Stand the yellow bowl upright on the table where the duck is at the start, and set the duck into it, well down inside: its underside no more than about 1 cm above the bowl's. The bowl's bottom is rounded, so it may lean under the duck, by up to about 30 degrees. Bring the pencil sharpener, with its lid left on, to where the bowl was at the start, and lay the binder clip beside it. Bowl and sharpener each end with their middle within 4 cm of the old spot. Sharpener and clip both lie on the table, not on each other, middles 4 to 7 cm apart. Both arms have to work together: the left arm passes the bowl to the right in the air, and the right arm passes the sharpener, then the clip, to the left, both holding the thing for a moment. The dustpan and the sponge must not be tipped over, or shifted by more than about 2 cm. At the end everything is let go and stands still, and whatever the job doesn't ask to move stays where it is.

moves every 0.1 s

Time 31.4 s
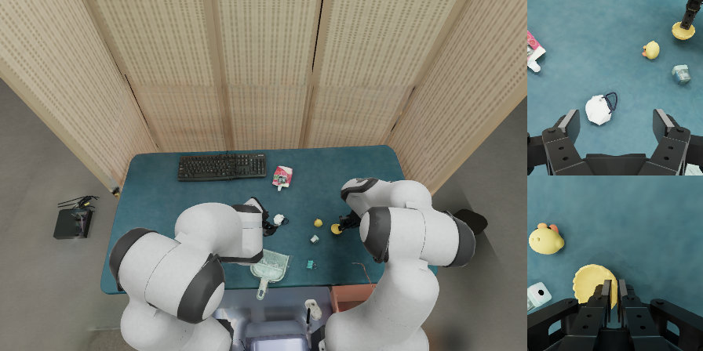C555 R586788381463593497593537505006e581641312 L508761379559571538555499416065e456630289

R506511510 L500493498
R506511510 L501493497
R506511509 L501494497
R505509506 L501497498
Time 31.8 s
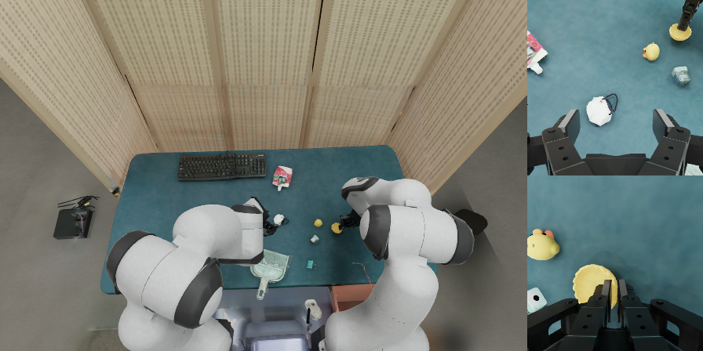C555 R587789383462593498592538506006e581642314 L509759379559571539555500417065e455630288

R502506504
R500502502
R499498500 L500502501
R498497499 L500502501
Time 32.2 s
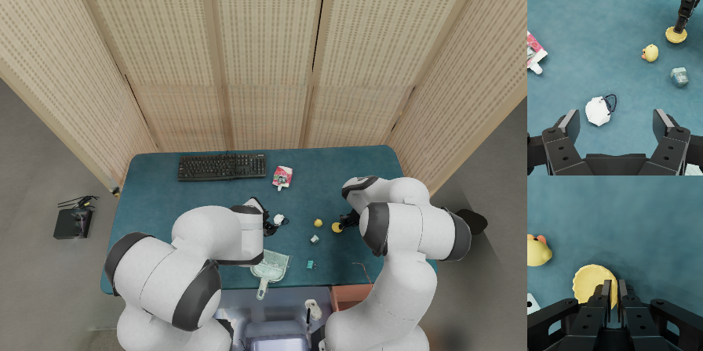C555 R587791385462593498592538506006e582643316 L509759379559571539555500417065e454630287

R499497498
R499497498
R499497498
R499497498
R499497498
R499498498
R499498498
R499498498500501499515
R499498498500501499515
R499498498500501499515
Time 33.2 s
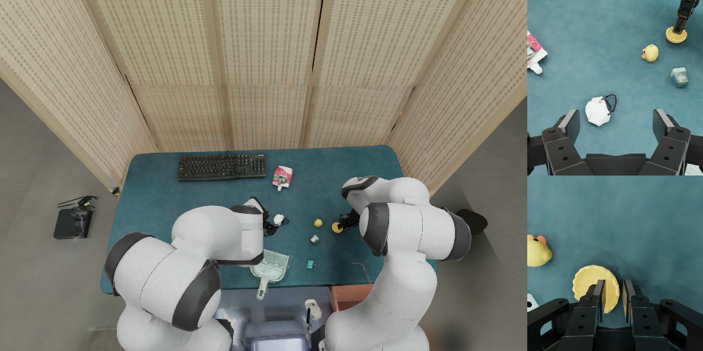C555 R587791385462593498592538506019e582643316 L509759379559571539555500417065e454630287

R499497497
R499497497
R499497498
R499498499
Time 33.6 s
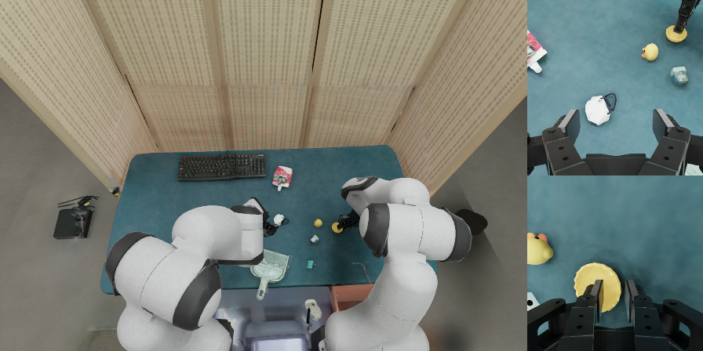C555 R587791384463593498593537506021e582643316 L509759378559571539555499417065e455630287

hold
hold
L500499502
L500499502
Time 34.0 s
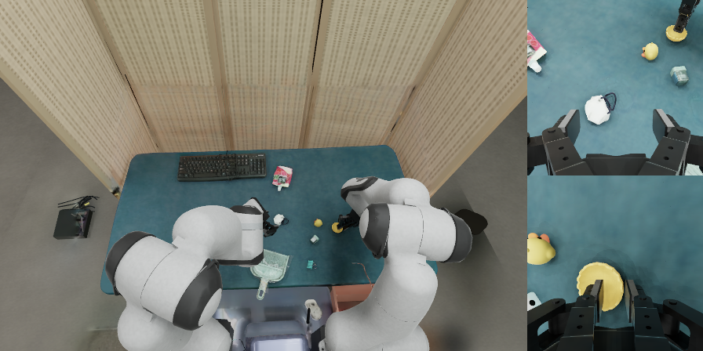C555 R587790384463593498593537505021e581642315 L509759378559571539555499417065e455630287

R505489500499500499500 L500499502
R509477501499500497500
R495473504499500491500
R479472506499500487500
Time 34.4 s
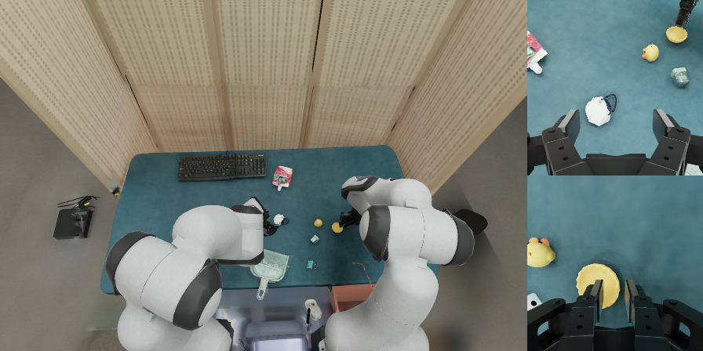C555 R588786386467595499594533503021e580641312 L509759379559571539555500417065e455630287

R464475506500499484500
R456484505500499483500
R457491503500499484500
R465496502499500486500
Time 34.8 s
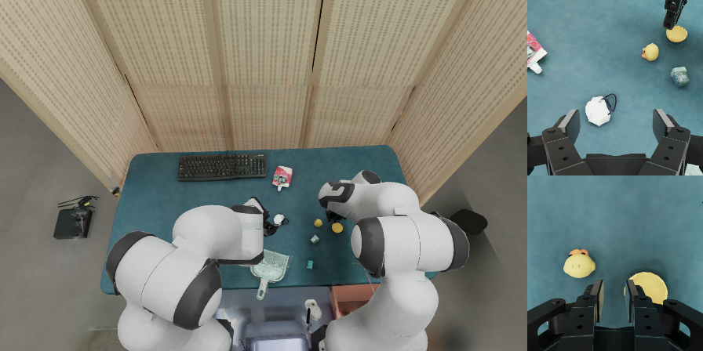C555 R574780388483599500598517503021e573637306 L509759379559571539555500417065e455630288

R476499502499500488500
R487500502499500491500
R493500502500499492500
R496500502500499493500
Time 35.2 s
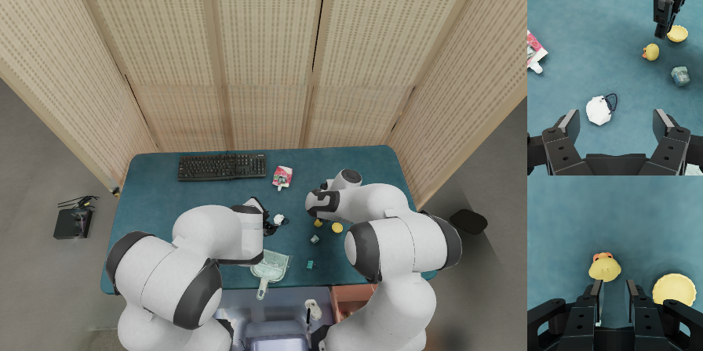C555 R566780388491600500600509502021e570637305 L508759379559571539555500417065e455630288

R497501502500499494500
R496501502499499494500
R496501502499499494500
R496501502499499495500
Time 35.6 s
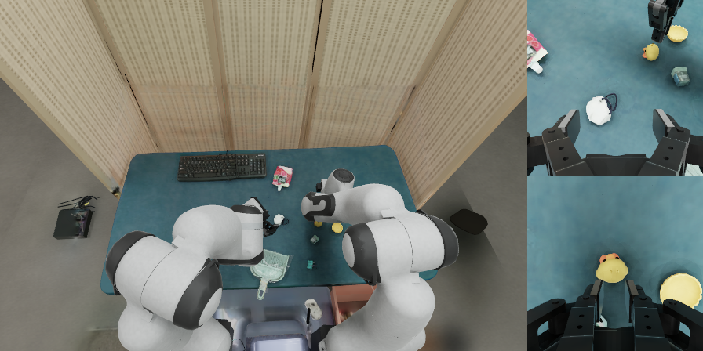C555 R563780389496600500600504501021e568637305 L508759379559571539555500417065e455630288

R496500503500499495500
R499500504500499495500
R502500504500499496500
R504501503499499497500
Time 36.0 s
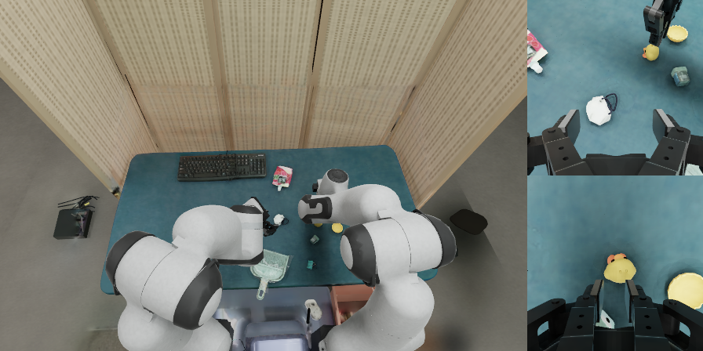C555 R561780388498600500600502501021e567637305 L508759379559571539555500417065e455630288

R506501503
R507501503
R507501503
R505501503
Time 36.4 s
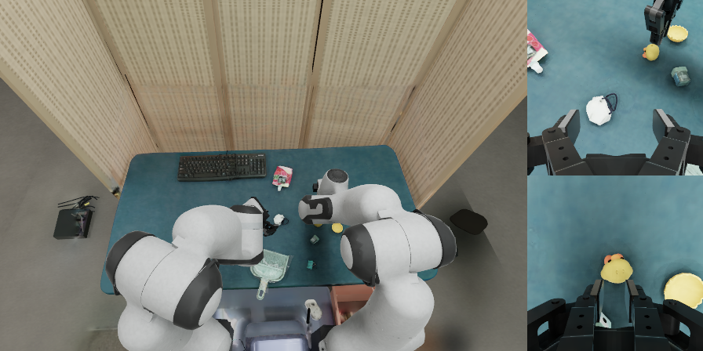C555 R562779389500600500600500502021e567637305 L508759379559571539555500417065e455630288

R503501503
R501501503
R500501502
R500502501
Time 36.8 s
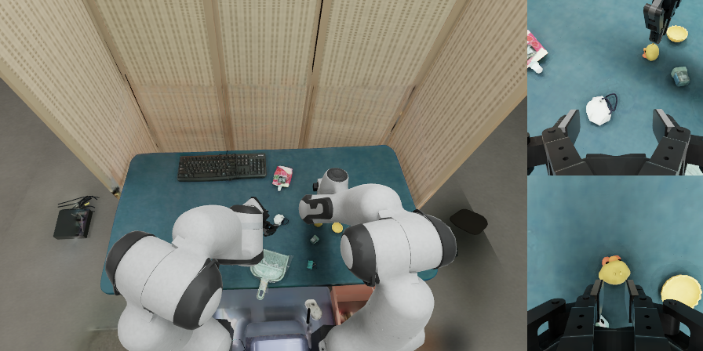C555 R562779389500600500600500502021e567637305 L508759379559571539555500417065e455630288

R501503501
R501503500
R501503501
R501503501
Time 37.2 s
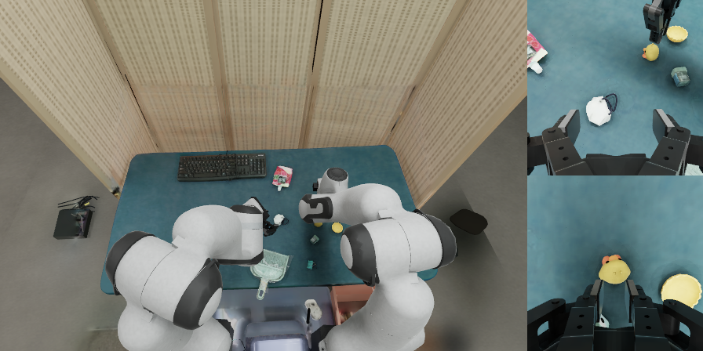C555 R562779389500600500600500502021e567637305 L509759379559571539555500417065e455630288

R501503501
R501502501
hold
hold
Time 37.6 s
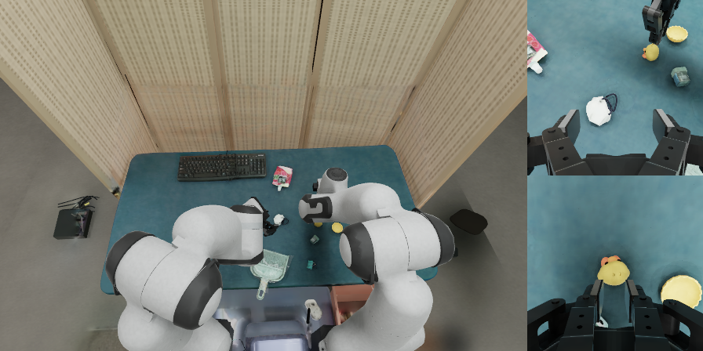C555 R563780389501600499600499502021e567637306 L509759379559571539555500417065e455630288

hold
hold
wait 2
R499504500501498500540
R499509500501497500540
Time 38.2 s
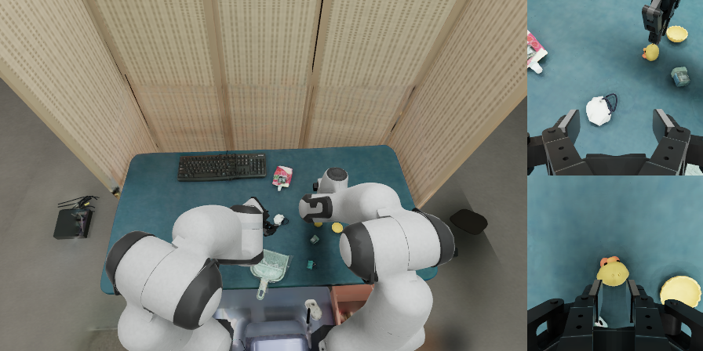C555 R563780389501600499600499502029e567637307 L509759379559571539555500417065e455630288

R499516500501496500540
R500521501501494500529
R501520502501494501516
R501519502501495501500
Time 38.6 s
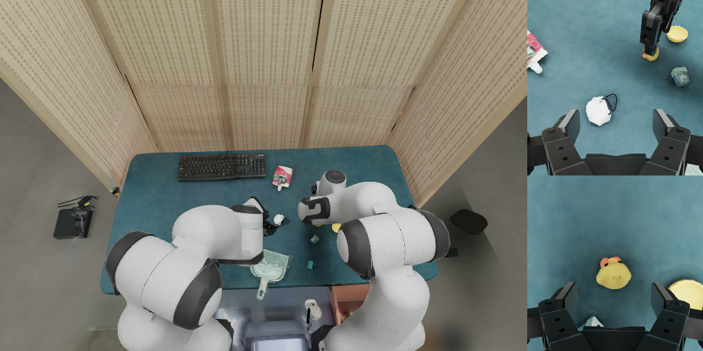C555 R563784389501600498600499505064e567639309 L509759379559571539555500417065e455630288

R501516503501496501500
R499512504502496501500
R498510505502497501500
R498509505502498501500
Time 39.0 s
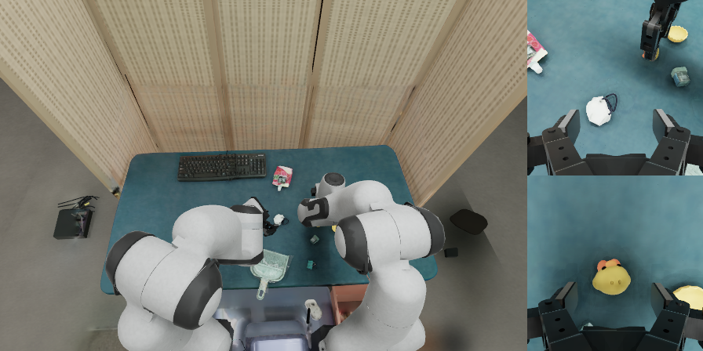C555 R563788389502600498600499507064e566640312 L509759379559571539555500417065e455630288

R499509504502498501500
R499509504502498502500
R499508504502498502500
R499507504502498502500
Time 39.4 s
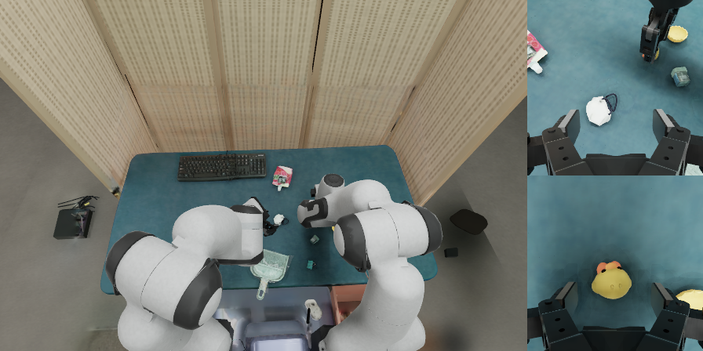C555 R563790389502600498600499508064e566641314 L509759379559571539555500417065e455630288

R499505504
R498504504
R498503504
R498502504
R498502504
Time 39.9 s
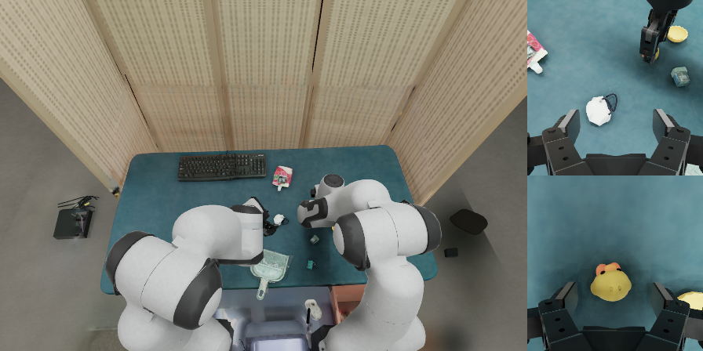C555 R563790389502600498600498508064e566642314 L509759379559571539555500417065e455630288

R498502504
R499502503
R499502501
hold
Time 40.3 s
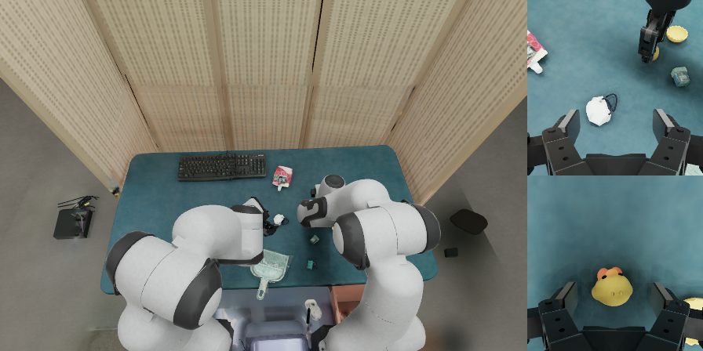C555 R563791390500600500600500509064e566642315 L509759379559571539555500417065e455630288

hold
hold
hold
hold
R500499500500500500460
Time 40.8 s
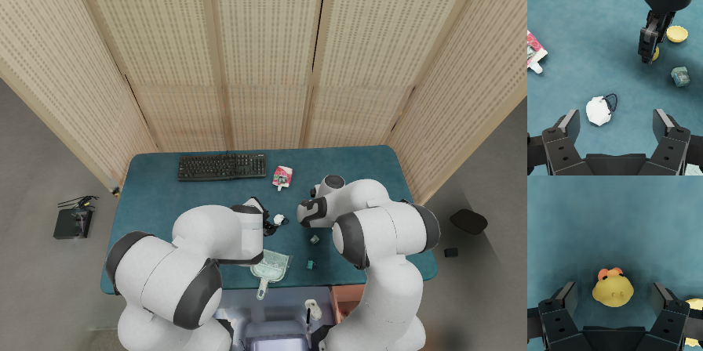C555 R563791390500600500600500509063e566642315 L509759379559571539555500417065e455630288

R500499500500500500460
R500499500500500500460
R500499500500500500460
R500499500500500500470
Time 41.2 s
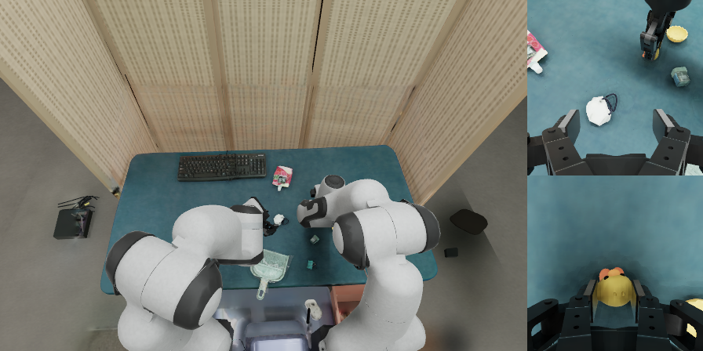C555 R563791390500600500600500509029e566642315 L509759379559571539555500417065e455630288

R500499500500500500471
R500499500500500500471
R500499500500500500471
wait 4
R500492500500498500490
R500485500500496500490
R505475498500489500490
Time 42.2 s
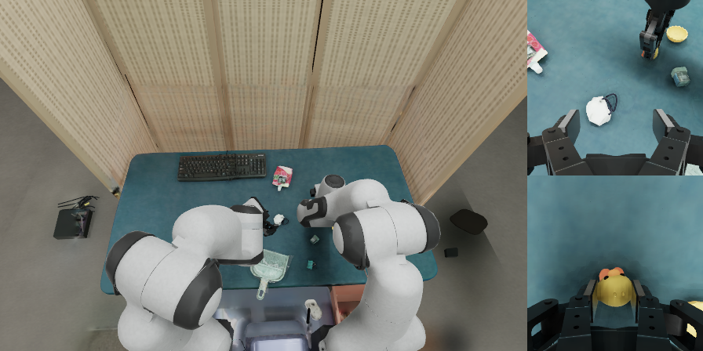C555 R562790391500600501599500512029e566642314 L509759379559571539555500417065e455630288

R511466494499483500490
R522467487499478499490
R531471482499476499490
R537480477499475499490
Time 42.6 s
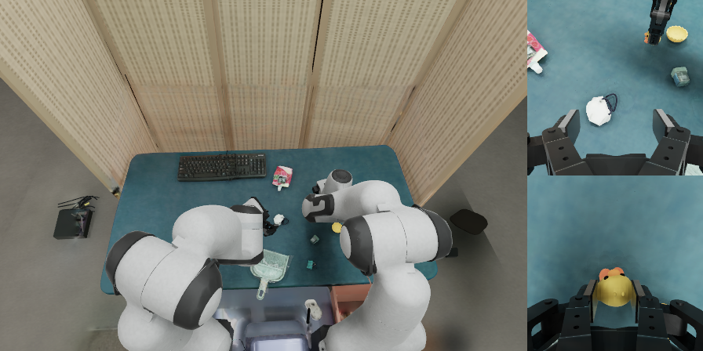C555 R568783392499600502595500532029e569639310 L509759379559571539555500417065e455630288

R539488472498475499490
R527493474498482498490
R522496476498483498490
R517498478498483499490
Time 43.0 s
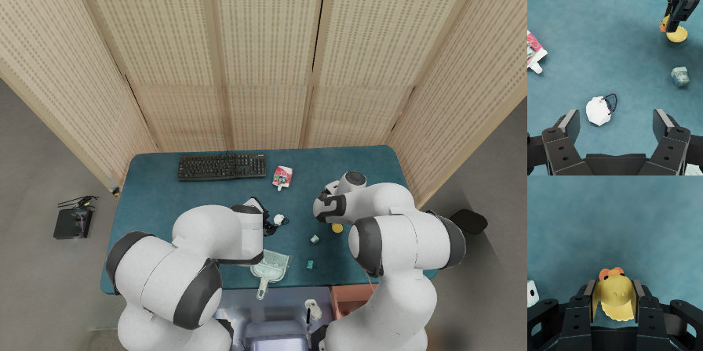C555 R578783388499600501587500550029e573637307 L509759379559571539555500417065e455630288

R515498480499484499490
R514501482499487499490
R511503484500490499490
R508504486500491499490
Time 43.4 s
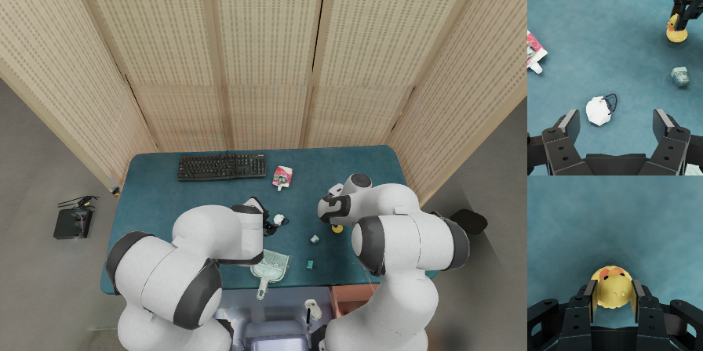C555 R583784386499600500580501560029e574637307 L509759379559571539555500417065e455630288

R504503489500494499490
R502505490500496499490
R501507492
R501507493
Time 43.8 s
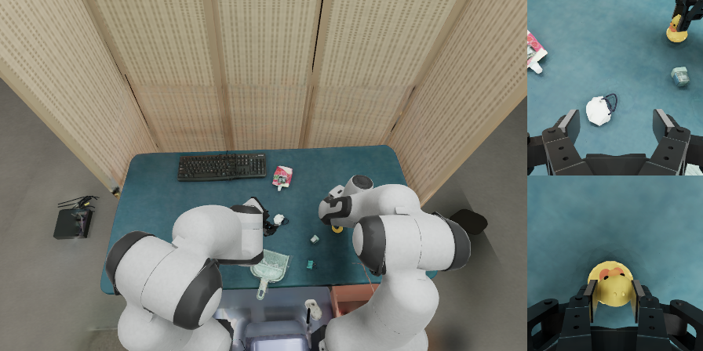C555 R583784385499600500578501563029e575637307 L509759379559571539555500417065e455630288

R501509493
R501510494
R501511494
R501510494
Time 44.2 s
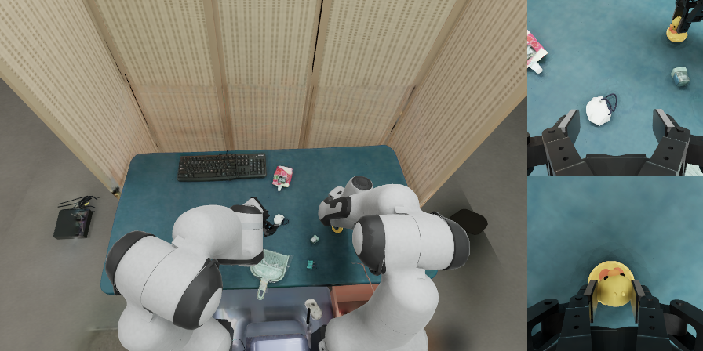C555 R583785385499600500577501563029e575638308 L509759379559571539555500417065e455630288

R501509494
R501507494
R501506495
R501505495
R501505495
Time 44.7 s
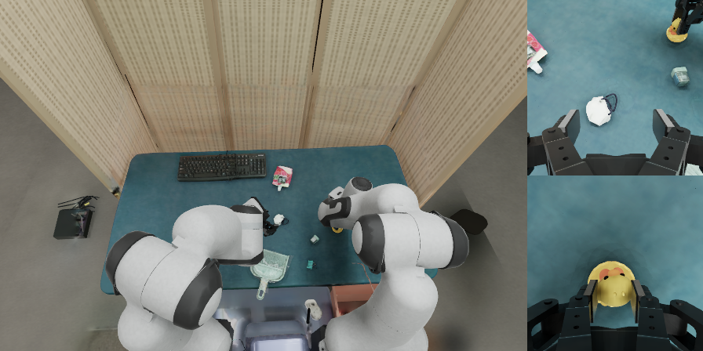C555 R583786384499600500577501563029e575638309 L509759379559571539555500417065e455630288

R501505495
R501504496
R501502498
hold
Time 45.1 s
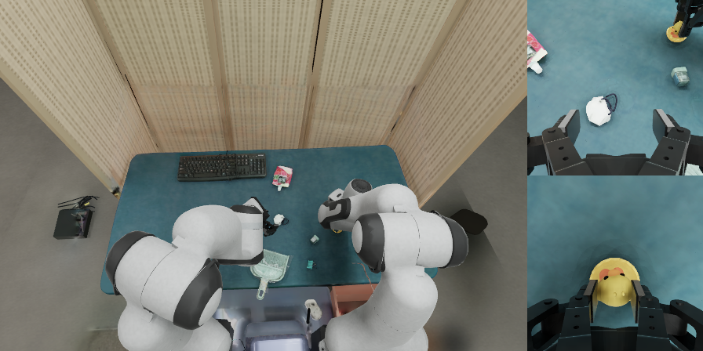C555 R583788383500600500577500564029e575638309 L509759379559571539555500417065e455630288

hold
hold
hold
R500499501500501500529
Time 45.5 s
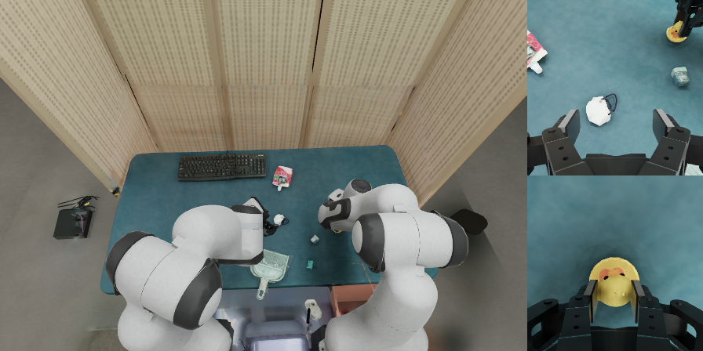C555 R584788383500600500577500564029e575638309 L509759379559571539555500417065e455630288

R500499501500501500529
R500499501500501500529
R500499501500501500521
R499499501500501500508
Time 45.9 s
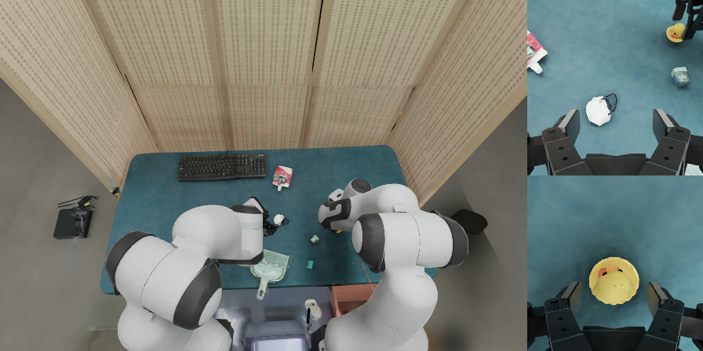C555 R584788383500600500577500564058e575638309 L509759379559571539555500417065e455630288

hold
hold
hold
hold
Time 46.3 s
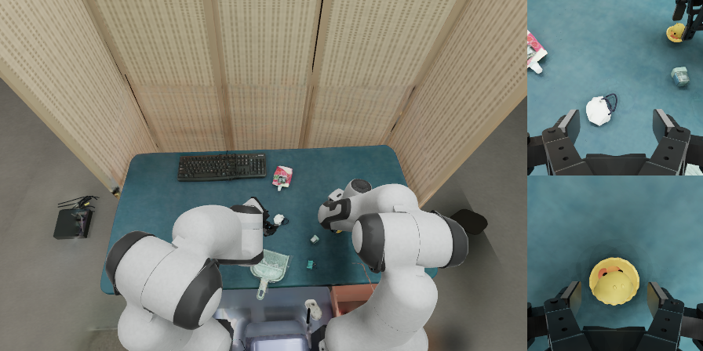C555 R584788383500600500577500564058e575638309 L509759379559571539555500417065e455630288

hold
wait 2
R500489500
R500478499
R486469494
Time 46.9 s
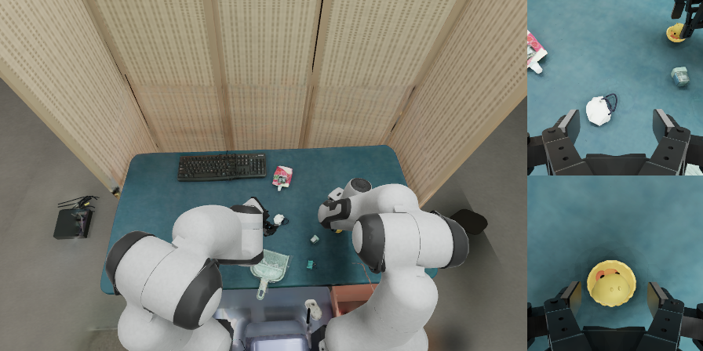C555 R583786384500600501577499564058e575638308 L509759379559571539555500417065e455630288

R473461488
R459469482
R451480476
R455492473
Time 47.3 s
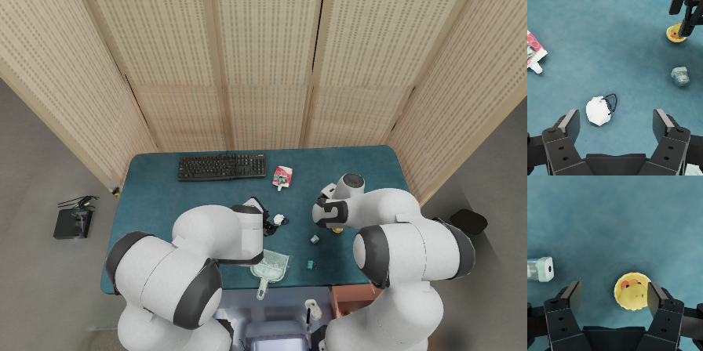C555 R573779383500600501577499563058e573635301 L509759379559571539555500417065e455630288

R460500472
R467502475
R473502479
R477500483
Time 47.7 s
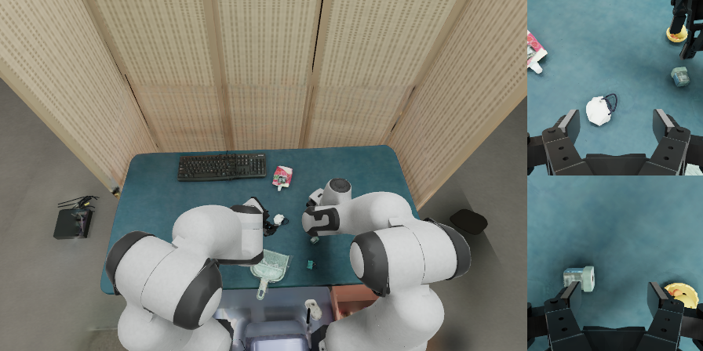C555 R562780378500600499577501564058e571634300 L509759379559571539555500417065e455630288

R483499485
R486498487
R488497487
R490497488
